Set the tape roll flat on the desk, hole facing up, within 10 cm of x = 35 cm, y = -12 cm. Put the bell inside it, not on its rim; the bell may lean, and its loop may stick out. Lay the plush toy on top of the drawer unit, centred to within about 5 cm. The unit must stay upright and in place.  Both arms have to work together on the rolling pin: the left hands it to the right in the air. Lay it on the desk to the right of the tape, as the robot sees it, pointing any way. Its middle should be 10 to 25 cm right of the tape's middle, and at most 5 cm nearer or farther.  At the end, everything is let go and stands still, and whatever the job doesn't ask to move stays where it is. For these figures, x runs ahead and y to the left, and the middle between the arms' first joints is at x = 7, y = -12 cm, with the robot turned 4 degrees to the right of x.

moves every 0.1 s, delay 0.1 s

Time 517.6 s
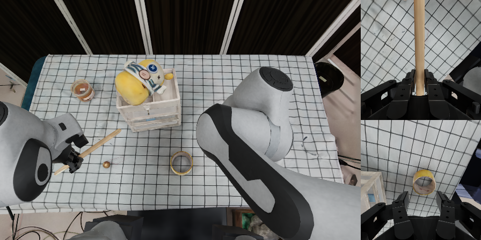C569 R521664294473596490524496403047e559549196 L421664280499600500560501420015e440564168

R485504513501498504500 L540504506500507499490
R484505513501497504500 L543506508500506498490
R483505513500497504500 L549509510501506498490
R484505512500498504500 L541508510500505498490
R484505513501498504500 L543510510499505498490
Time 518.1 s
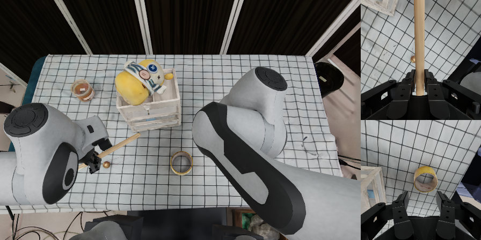C569 R518665294471595489527497404047e559549199 L436667281498600501551502414015e435563168

R484506513501498504500 L546511511499505498490
R484506513501498504500 L551513513498506497490
R486505512501498503500 L544512511498505498490
R486505512501498503500 L546512511497505498490
R485504512501498503500 L549511513497505498490
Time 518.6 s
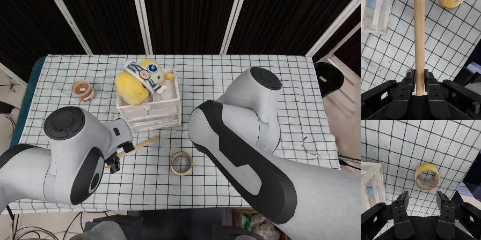C569 R515667295469594488529497404047e558549201 L448671282498600502546503411015e432560173

R485504512501498504500 L555511515498506497490
R486504512501498503500 L548508514497505497490
R487504512501499503500 L549510513497505497490
R487504512501499503500 L548510513497505497490
R488504511501499503500 L547510512497505497490
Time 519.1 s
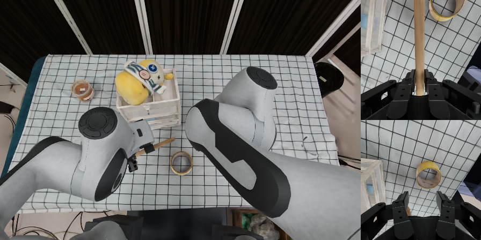C569 R513667296468594488530498405047e558549203 L461675284498600503539503408015e432555183

R488504511501499503500 L545509511497504497490
R489503511501499503500 L540508510497503497490
R489503511501499503500 L536507509497502497490
R489503511501499503500 L532506508497502497490
R490503511501499503500 L530505508497502497490
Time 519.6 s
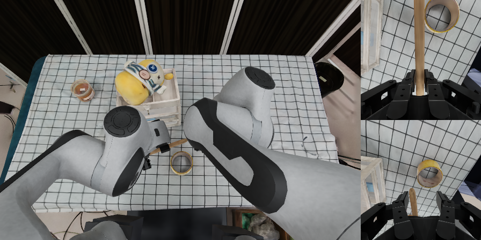C569 R512668296467594487531498405047e557549204 L470677286497600503534503406014e434552191

R490503511 L528504507497501497490
R490502511 L527504507497501497490
R490502511 L527504507497501497490
R490502510 L525504506497501497490
R490503510 L522503505498500497490
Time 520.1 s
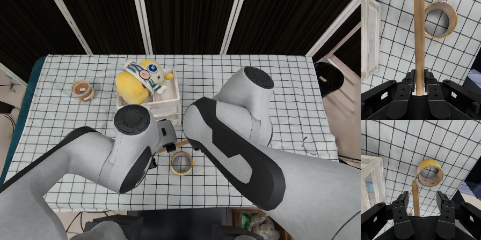C569 R511668296467593487532498405047e557549205 L475678287497600502532503405014e436551195

R489503511501499503500 L520503505498500497490
R489503511501499503500 L518502505498500497490
R490503511 L517502505498500497490
R491503510 L517502505498500497490
R492502510 L515502504498500497490
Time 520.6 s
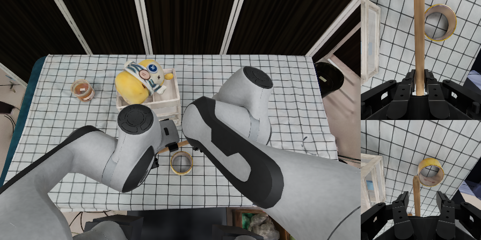C569 R510669297466593487532499405047e557549206 L476678287498600502532503405014e436551197

R493502509 L510502503498500498490
R496502506 L505502502
R498501503
hold
L497498500
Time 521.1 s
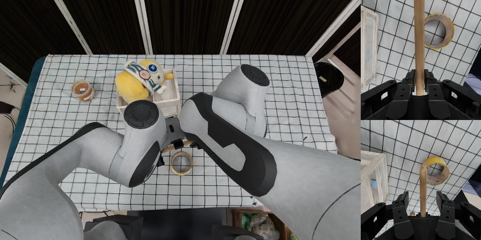C569 R508670299464593487533500405047e556549209 L480679288500600500533500405014e438550201

R501498499 L497498500
R501498499 L497498500
R501498499 L497498500
R501498499 L496498500
R501498499 L497498500
R501498499 L497498500
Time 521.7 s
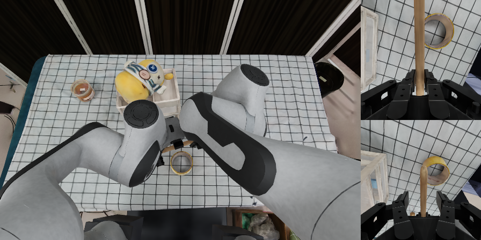C569 R508670299464593487533500405047e556549209 L480680288500600499532500405014e438550201

R501498499 L498498499
R501498499 L498498499
R501498499 L498498498
R501498499 L498499498
R501498499 L498500497
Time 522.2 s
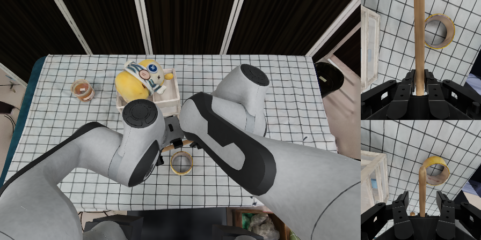C569 R508670299464593487533500405047e556549209 L480679289500600500532500405014e438550201

R501499498 L498501497
R501499498 L499501497
R501500498
R501501498
R501501498
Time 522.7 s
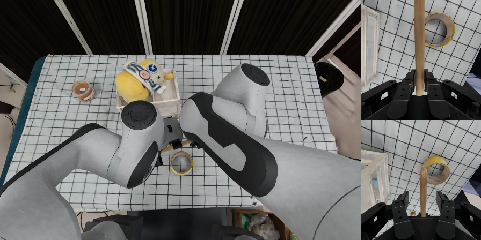C569 R508669299464593488533500405047e556549209 L479679288500600500532500405014e437550200

R501501498
R498510496
R497518495
R495523495
R494524497
R493524500
R492522502
R493520503
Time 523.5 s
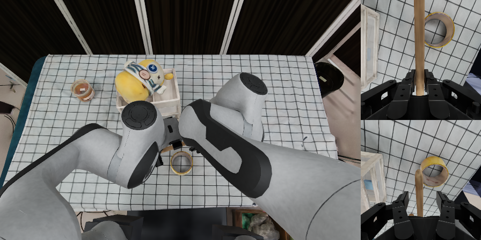C569 R508674297464592488532500405047e556549209 L479679288500600500532500405014e437550200

R493519504
R493519504
R494516504
R495515503
R495514503
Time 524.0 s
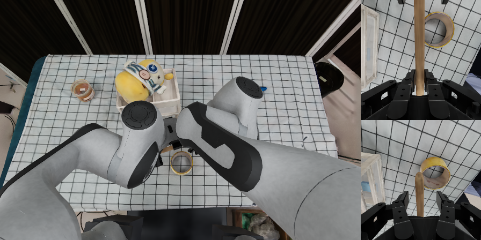C569 R507677297464592488532500405047e555549212 L479679288500600500532500405014e437550200

R495513504
R495511504
R495510504
R495510504
R495509504500499499460
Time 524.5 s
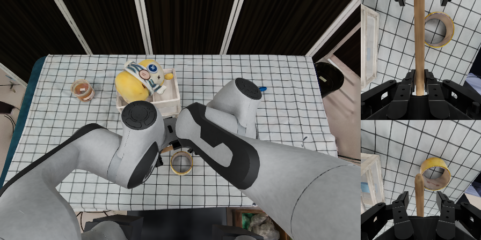C569 R507678297464592488532500405047e554550213 L479679288500600500532500405014e437550200

R496509504500499499460
R496509503500499499460
R497506503500499500471
R498504502499499500485 L500499503
R499502503500499500485 L501499504
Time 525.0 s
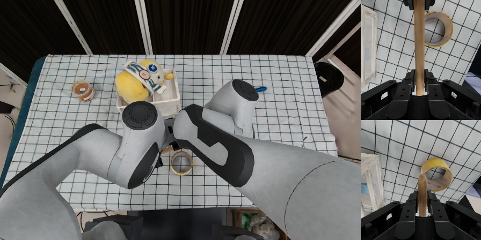C569 R506680297464593488532500405015e554550214 L479679287500600499532500405014e437550200

R499502503500500500485 L501499504
R499502502 L501499504
R499502502 L501499503
R500502502 L502499503
R500502502 L502499503
R500502501 L502499503
R500502501 L502499503
R500502501 L502499503
R500502501 L502499503
L502499502
L502499502
L502499502
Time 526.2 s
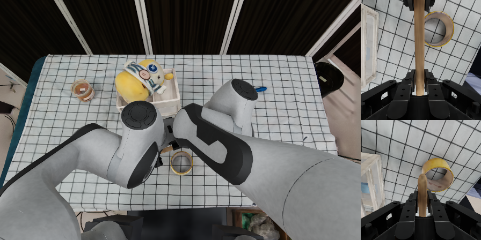C569 R506680298464593488533501405015e553550215 L479679288500600500532500405014e437550200

L501499501
L501500501
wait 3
R499501499
R499501499 L501500500500500500528
R499501499 L501500500500500500528
R499501498 L501500500500500500528
L498503497499500500519
R499496501 L494508492497500501507
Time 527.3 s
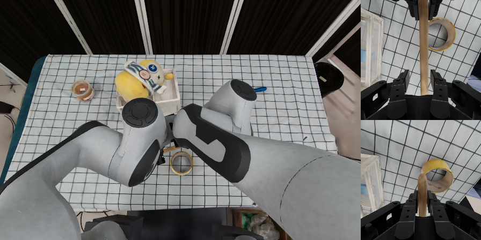C569 R506682297465593487533500406015e553550216 L481677290501600502532502405039e437550200

R499493502 L492510490497499502500
R500493501 L492509491497499502500
R500494500 L493507493
R501496498 L495504496
R501496497 L497501498
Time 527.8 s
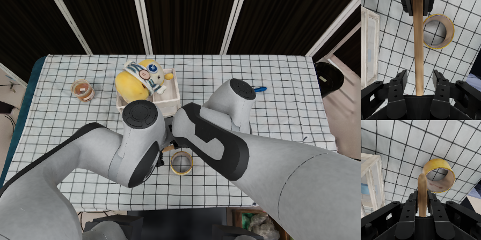C569 R506682298465593488533500406015e553550217 L480679288500600500532500405042e438550200

R501496497
R501496497 L499498501
R514501496499499500490 L493489499
R526506494499498500490 L487480497
R540511492499497500490 L475480497500500502507
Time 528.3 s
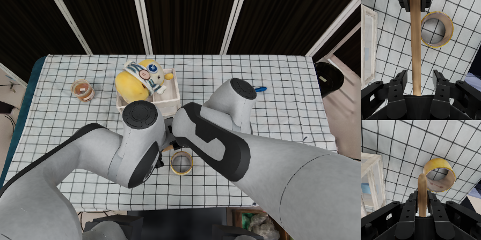C569 R506681299464593488533501405015e553550216 L479679287500600499533499406042e437550200

R550515491499496499490 L466482497500501504507
R554517490500495499490 L458488497500502506507
R544513491500495499490 L462493498501502506500
R543513490500495498490 L461504497500502508500
R544514490499494498490 L460512497499502510500
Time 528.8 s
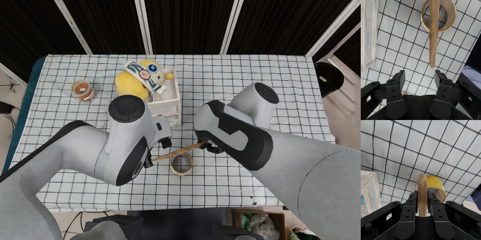C569 R521685298463592488534501406015e555550217 L469676286495600495536497407050e436551194

R549516489499493498490 L457519497498502512500
R543514490499494498490 L465517499498502511500
R545516491499494498490 L466520500497502511500
R546518491498494497490 L466522501497501512500
R550520490498493497490 L464526502497501513500
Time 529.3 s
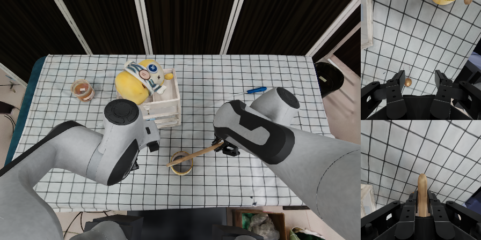C569 R535688296463592488538503407015e558550218 L456681284483598492535498406050e439551197

R543520491498494497490 L471523502498501510500
R543524491497494498490 L472525503498501510500
R544527491497493498490 L469526503498501511500
R548531491497493498490 L465528503497500512500
R541528493497494497490 L474524504498500509500
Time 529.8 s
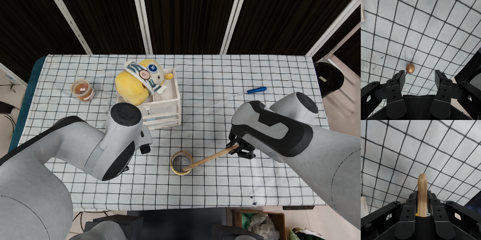C569 R550694294464592487541503409015e560551221 L441690283467593486537499407050e442550208

R536533495497494497490 L476524504497501508500
R530535498498494497490 L478523506498501507500
R526537501498493497490 L479521507498501507500
R523536502498494497490 L482519508499501506500
R520533503498495498490 L486517509499501505500
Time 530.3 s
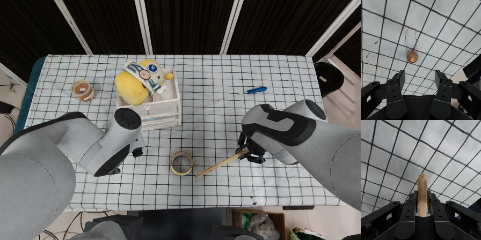C569 R559702291465592484545502411015e561553228 L430697281457588482538499407050e441549220

R516526504499497499490 L492513509499501503500
R512523504 L495511509
R510521504 L495509509500502502500
R508521504 L494508508500502503500
R507521503 L493508507500501503500
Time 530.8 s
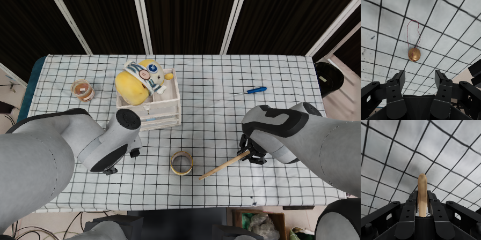C569 R561707291466592483547501411015e561555234 L427700282454587480538499408050e440550227

R506521503 L493508507
R506522503 L492508507500501503500
R505519504 L494506507
R505517504 L496505507
R505514504 L498503507
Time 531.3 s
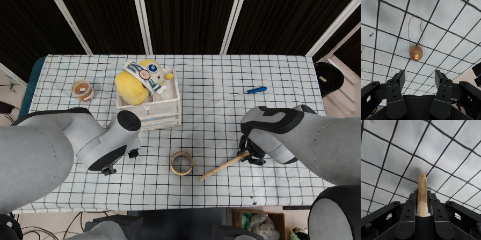C569 R561710291466593483546501411015e561557237 L425702282452585480538500408050e438551231

R505512504 L498502507
R506511504 L497501507
R506511503499498499521 L497501507
R505511503499498499521 L498502506
R503509502499498499521 L499502504
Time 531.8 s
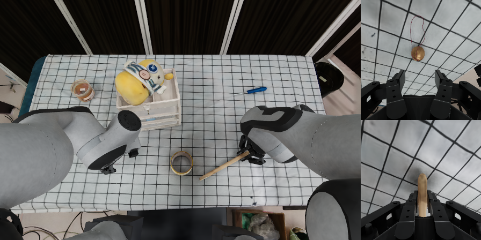C569 R562712292466593483547501412020e561557239 L424702283451585480538500407050e438551232

R502505501499499499511 L500502502
hold
hold
R500497499
R500497499
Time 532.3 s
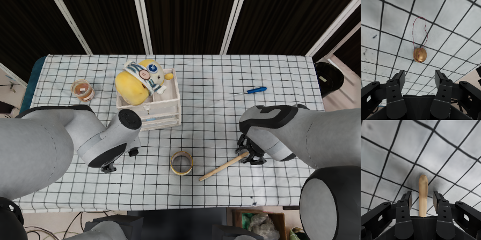C569 R563714293467593481548500412035e561559243 L424703284451585480537500407050e437551234

R500497498
R500497498
R500497498
R500497498
R500497498
R500497498
R500497498
R500497498
R500498498
R500498497
R500499497
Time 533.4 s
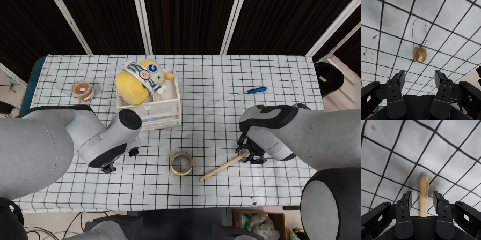C569 R563714293467593482549500413035e561559242 L424703284451585480537500407050e437551234

R500500497
hold
hold
hold
hold
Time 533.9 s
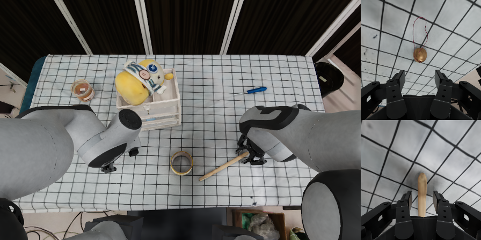C569 R563714292467593481548499412035e561559241 L424703284451585480537500407050e437551234

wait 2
L500500498
L500500498
R500487501 L500508498
R500474501 L501515497
R500461497 L501520497
R500451492 L504526498
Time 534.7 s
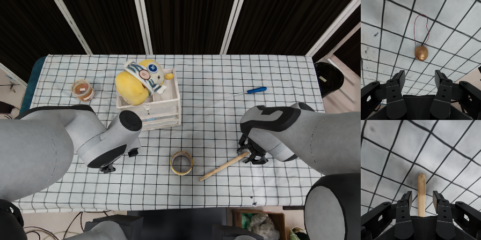C569 R564710293469593481548498412035e562557237 L423703284448584482536502407050e437551235

R500447487 L506530499498499497500
R499458487 L507528500498498496500
R501462483 L507526502498498495500
R503467480 L506523505498498496500
R504471480 L505521506499498496500
